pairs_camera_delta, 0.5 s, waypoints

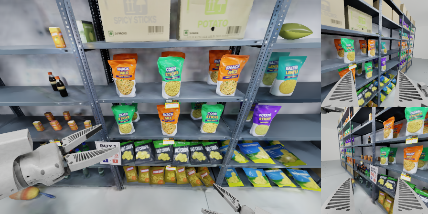R 218 400 571, -77 -22 60, 64 -39 66, 118. L -166 94 395, 76 -26 60, 65 36 -67, 119. Base. Camera 420, -2 -87 -50

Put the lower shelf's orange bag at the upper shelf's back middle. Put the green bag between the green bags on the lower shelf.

R: position x=-3 y=-9 z=-5 rotation rx=+1.5 ry=-2.7 rz=+0.3 | L: position x=+0 y=-18 z=-13 rotation rx=+1.5 ry=+2.3 rz=-0.3 | base forward=+0 left=+0 turn_left=+0.0
